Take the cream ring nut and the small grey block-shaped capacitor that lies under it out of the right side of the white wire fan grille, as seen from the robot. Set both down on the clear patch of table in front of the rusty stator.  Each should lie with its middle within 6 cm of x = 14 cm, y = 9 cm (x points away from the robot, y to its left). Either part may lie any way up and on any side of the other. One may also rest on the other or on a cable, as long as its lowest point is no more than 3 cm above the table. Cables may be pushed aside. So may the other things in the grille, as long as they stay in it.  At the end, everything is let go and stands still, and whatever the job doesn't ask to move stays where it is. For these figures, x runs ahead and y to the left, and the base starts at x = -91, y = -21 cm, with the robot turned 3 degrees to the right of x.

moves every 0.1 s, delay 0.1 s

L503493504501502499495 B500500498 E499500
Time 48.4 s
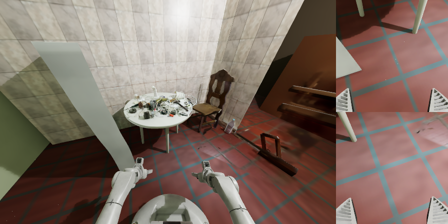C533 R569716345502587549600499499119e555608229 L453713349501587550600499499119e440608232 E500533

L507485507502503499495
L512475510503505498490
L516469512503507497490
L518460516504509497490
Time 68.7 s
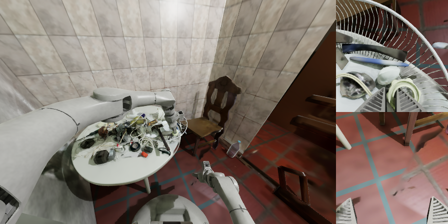C533 R572718344502587549600499498119e557610227 L519649400517594528538520410014e457529320 E500533

L496467499500495497500
L492471499501493496500
L491477497501491495500
L488483495500491495500
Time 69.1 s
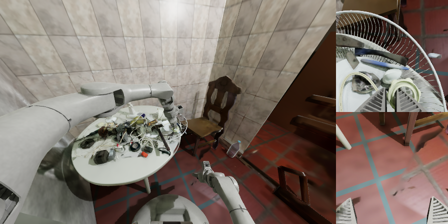C533 R572718344502587549600499498119e557610227 L519636399521593531548518414014e448525320 E500533

L486487494499491496500e475497497
L483488495499491496500e476494496
L481484500501492496500
L476484502501491497500
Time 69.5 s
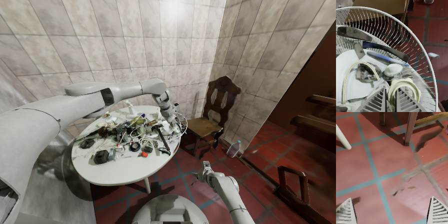C533 R572718344502587549600499498119e557610227 L513630397523591533559514420014e437525319 E500533

L469490499500490497500
L459495500500490499500e470493490
L450499501499491500500e471489488
L447492510501490500500
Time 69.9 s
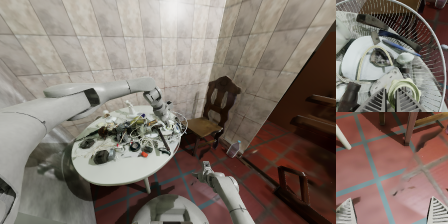C533 R572718344502587549600499498119e557610227 L498628396520591535569512428014e426525315 E500533

L444494509500489500500
L442497506500490500500
L441499504500490501500
L441499502499490501500
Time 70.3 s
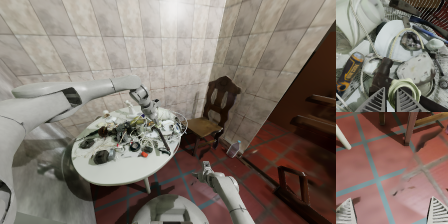C533 R572718344502587549600499498119e557610227 L479627398516591537577512438014e416523310 E500533

L441500500499490500500e478491483
L441499499499490500500e478490482
L443493503501489500500
L443495500500489500500
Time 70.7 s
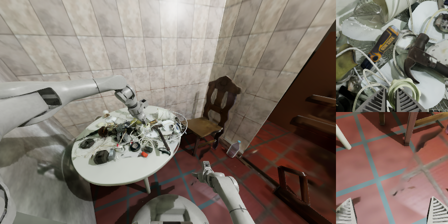C533 R572718344502587549600499498119e557610227 L455628398509592537585512449014e407521303 E500533

L442497497500490500500
L441498495500490501500
L440499493499490502500
L441498491499490501500
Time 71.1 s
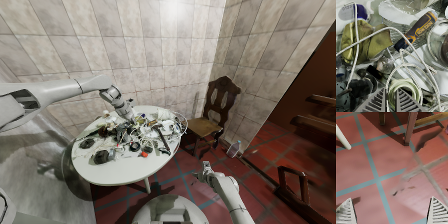C533 R572718344502587549600499498119e557610227 L430628396503593538592513462014e399520295 E500533

L440498490500490501500
L440499488500490501500
L441499486499490501500
L442498485499490501500
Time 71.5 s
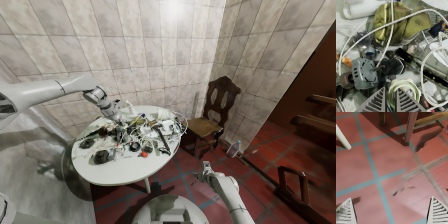C533 R572718344502587549600499498119e557610227 L410628392498593537596513473014e394520289 E500533

L443498484499490501500
L443499482500490501500
L442499482500490501500
L442499482500490501500
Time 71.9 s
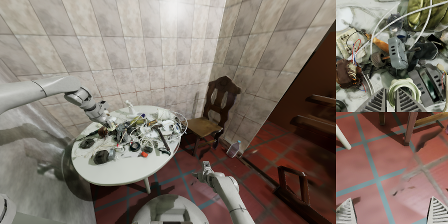C533 R572718344502587549600499498119e557610227 L388628385492593535598514486014e390519282 E500533

L444499483499490501500
L449510483499491501500
L454519484500492500500
L468528489500495500500
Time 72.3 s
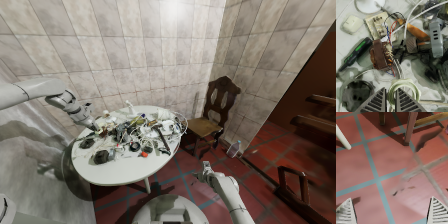C533 R572718344502587549600499498119e557610227 L365631378486593533599515500014e388520278 E500533

L481533494
L492529497
L496522499
L498511500
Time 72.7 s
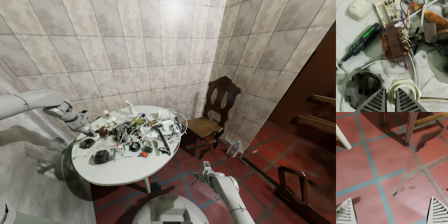C533 R572718344502587549600499498119e557610227 L360641376485594532599515502014e387523278 E500533

L499504501
hold
L499499502
L499499501
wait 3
L500507501
L502515501
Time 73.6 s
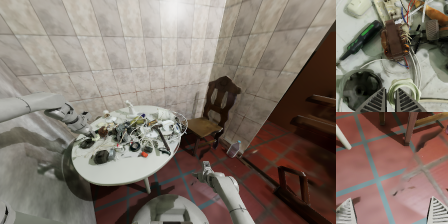C533 R572718344502587549600499498119e557610227 L360644376485593533599515502014e388525279 E500533

L504524500
L506529500
L505527500
L504523500
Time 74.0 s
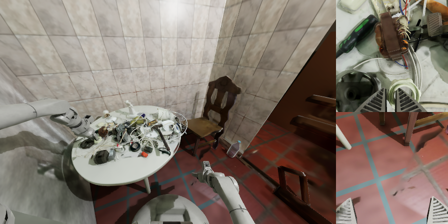C533 R572718344502587549600499498119e557610227 L360652377485593533599515502014e389528281 E500533

L502517501
L502514501
L502512501
L501511501
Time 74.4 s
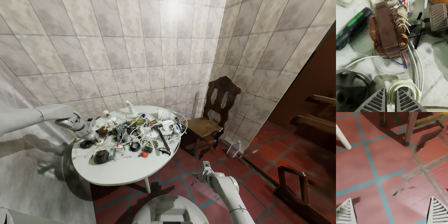C533 R572718344502587549600499498119e557610227 L361659377485593533599515502014e390531284 E500533

L501507501500499500514
L501503500500500500511
L502501500500500499507
hold
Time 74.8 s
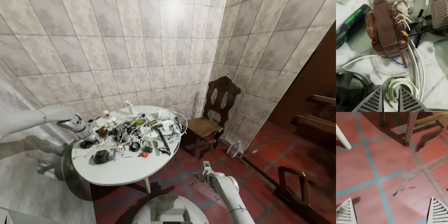C533 R572718344502587549600499498119e557610227 L361660377485593533599515502024e390532285 E500533

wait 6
L500497499
L501493499
L501488499
L500485499
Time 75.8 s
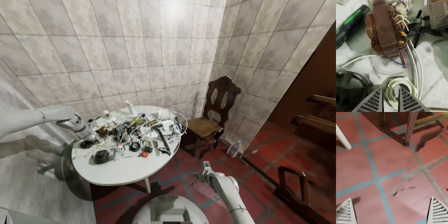C533 R572718344502587549600499498119e557610227 L361659377485593533599515502024e390530283 E500533

L500477498
L501470497
L504458497
L507450496
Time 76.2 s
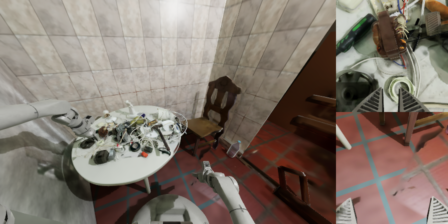C533 R572718344502587549600499498119e557610227 L362648376485593532599515502024e388526280 E500533

L515449499
L521453501501499499500
L527466505501499498500
L529478507500499498500
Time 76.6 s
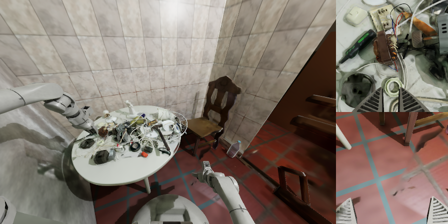C533 R572718344502587549600499498119e557610227 L370630377486593533599513504024e387521276 E500533

L532489508500499498500
L533494510501499498500
L535497512501498497500
L538498514501498497500
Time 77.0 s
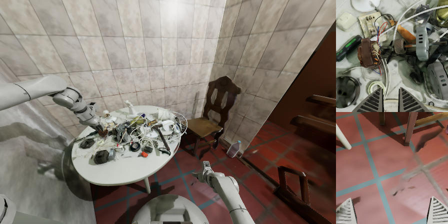C533 R572718344502587549600499498119e557610227 L381627379488594533599510506024e388520277 E500533

L542499515501498497500
L545501514501498496500
L550501515501498496500
L554501515501498496500
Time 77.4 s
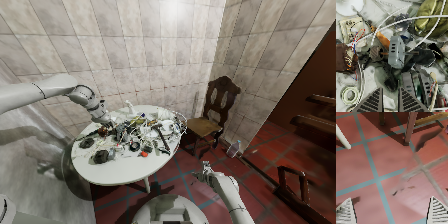C533 R572718344502587549600499498119e557610227 L400627386492594534599504510024e391520284 E500533

L558501515501498495500
L559501514501497495500
L559501512502497496500
L560501511502498496500
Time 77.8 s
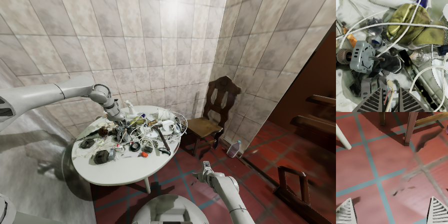C533 R572718344502587549600499498119e557610227 L421627391496593536599498514024e394521290 E500533

L561502508501498495500
L561502507501497495500
L561501506501497495500
L562500504501497495500
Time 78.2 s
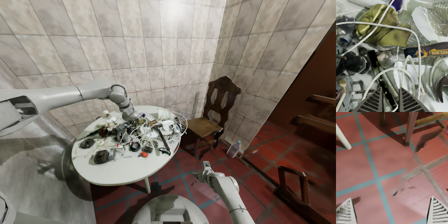C533 R572718344502587549600499498119e557610227 L444627395501593538598492519024e400523297 E500533

L560500502501497495500e519496519
L558501500501498495500e520494518
L557493503502498495500
L557495499502498495500
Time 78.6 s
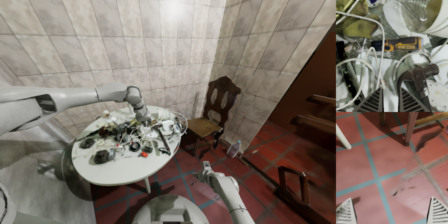C533 R572718344502587549600499498119e557610227 L470627395506592539596484523024e408523305 E500533

L557499495501497495500
L557499494501497495500
L558497496502497496500
L559499495501497496500e533495518
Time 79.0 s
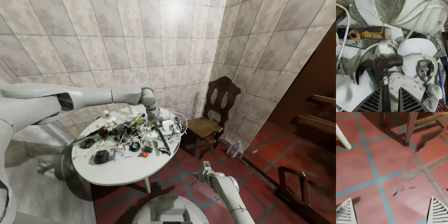C533 R572718344502587549600499498119e557610227 L489628394510591541594478527024e416523310 E500533

L552502496502497496500
L544507499503495498500
L534516498502494500500e536504514
L528520500502493501500
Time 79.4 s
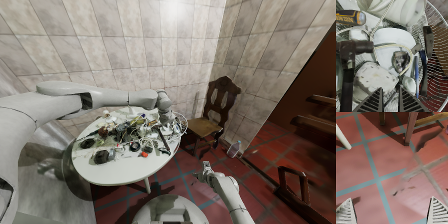C533 R572718344502587549600499498119e557610227 L508630393510589544591473533024e429524316 E500533

L522521503503491501500
L517527501503491502500
L513529501503491503500e544511506
L511529502503490504500e546511503
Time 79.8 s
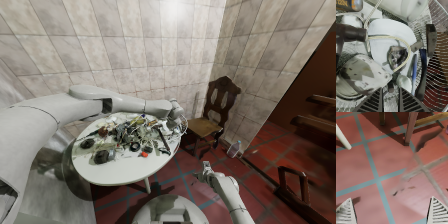C533 R572718344502587549600499498119e557610227 L515642393501587549586474544024e446529320 E500533

L510519503503493502500
L508515500501495501500
L502509499e515500499
L501503498e508496500
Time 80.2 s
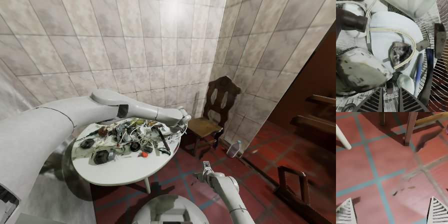C533 R572718344502587549600499498119e557610227 L518648394495586551583475550024e456533321 E500533

L501496502
L501497502
L500498501
L500498501
hold
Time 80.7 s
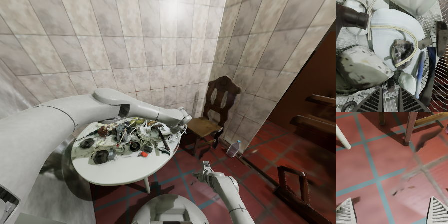C533 R572718344502587549600499498119e557610227 L518648394495586551583475551024e458532320 E500533

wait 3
L499505503500499499500
L499510505500498498500
L498515504500497498500
L499516503
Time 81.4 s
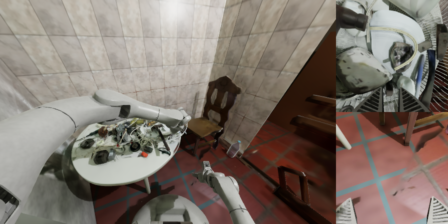C533 R572718344502587549600499498119e557610227 L518650396495586552581473552024e458533320 E500533

L500513503
L500510502
L501509500
L501508500
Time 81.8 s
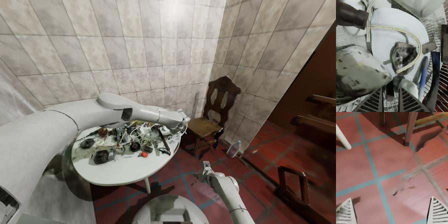C533 R572718344502587549600499498119e557610227 L517653398495585552580472553024e459536320 E500533

L501508500
L500508500
L500509500
L500509500
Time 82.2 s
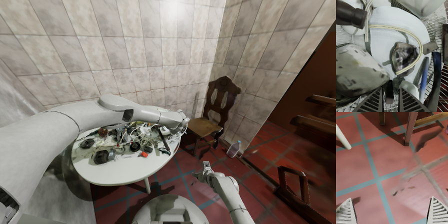C533 R572718344502587549600499498119e557610227 L517655400495585552580472553024e460537320 E500533

L501508499
L501508499
L501506498499500500495
L500505497499500500495
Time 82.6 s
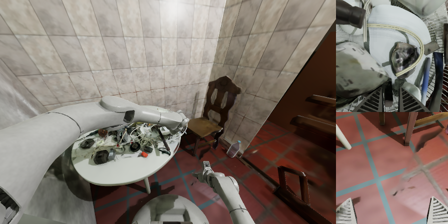C533 R572718344502587549600499498119e557610227 L517656401495585552580472553023e461538320 E500533

L500504497499500500490
L500504498499500500491
L500504498499500500493
L501503497499500500494
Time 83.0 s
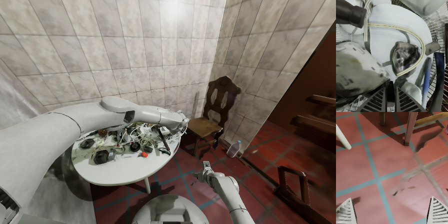C533 R572718344502587549600499498119e557610227 L517657401495585552580472554013e461539320 E500533

L501503497500501500495
L501503497500501500495
L501503498499500500505
L500502498
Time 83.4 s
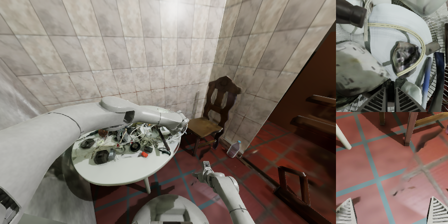C533 R572718344502587549600499498119e557610227 L517657401495585552580472554012e461539320 E500533

L500502497
L500502497
L501502498
L501502498
L500502498
L500502498
L500502498
L502498496
L503493494
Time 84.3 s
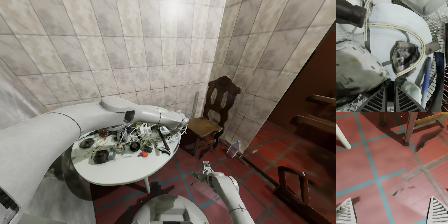C533 R572718344502587549600499498119e557610227 L517657401495586552580472554012e461539320 E500533

L503489493
L503486495
L500482497501502499500
L498478500501504499500
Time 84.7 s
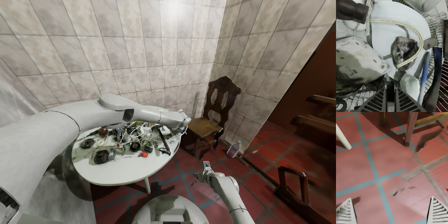C533 R572718344502587549600499498119e557610227 L519654396496586550581473553012e459536320 E500533

L493469501499507499500
L492462499498510498500
L487458500498511497500
L484458500498511497500
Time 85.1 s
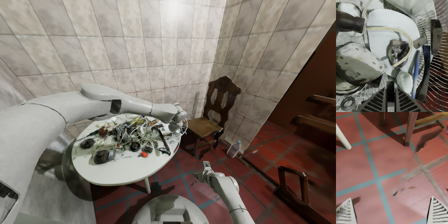C533 R572718344502587549600499498119e557610227 L517643394504588547586473544012e448527320 E500533

L473461502499508498500
L464464503499506499500
L452475505499500501500
L443484508500496502500
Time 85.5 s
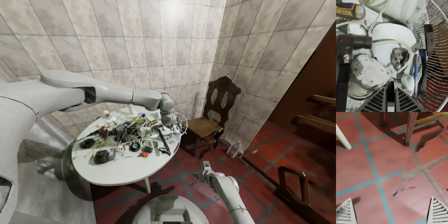C533 R572718344502587549600499498119e557610227 L506630392510590543590473535012e432517316 E500533

L439493507500493502500
L439495507500492502500
L439495506501492503500
L439495506501492503500
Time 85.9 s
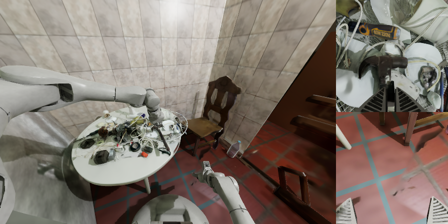C533 R572718344502587549600499498119e557610227 L481628393503590542587476544012e418514310 E500533

L439495504501491503500
L439495503501491503500
L440495501501492503500
L439496500500492503500
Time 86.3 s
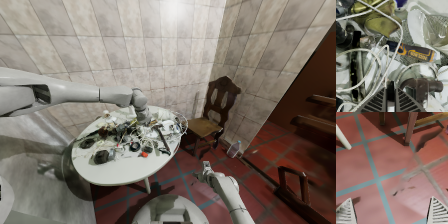C533 R572718344502587549600499498119e557610227 L460628393496591542582479553012e409513304 E500533

L439496497500492503500
L439495496501492503500
L440495493501492503500e481494478
L440496491501492503500e483494477
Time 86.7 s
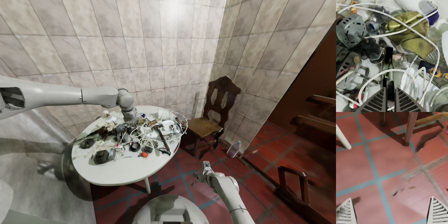C533 R572718344502587549600499498119e557610227 L433629389486591539576485563012e400513294 E500533

L444491492502492503500
L444492489501492503500
L443495485501492502500
L443495484501492502500
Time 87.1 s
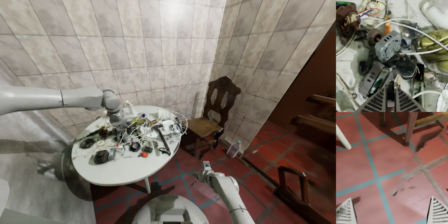C533 R572718344502587549600499498119e557610227 L414628384480590538570487570012e393512286 E500533

L443497482500492503500
L443496484501493503500
L447503488502493503500
L451517487501493502500
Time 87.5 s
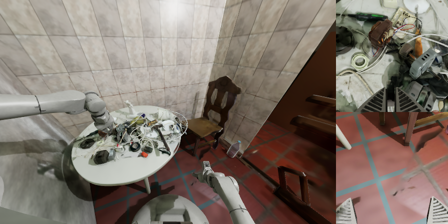C533 R572718344502587549600499498119e557610227 L390629376472590535563489577012e388515276 E500533

L468528492500496501500
L482534495e505501512
L490528499e507497516
L494511509503499501500
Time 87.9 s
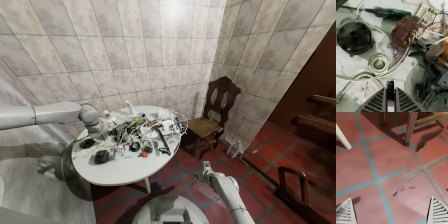C533 R572718344502587549600499498119e557610227 L382643371471590532560491579012e387517276 E500533

L496503508
L496503501
L496499502
L497499502
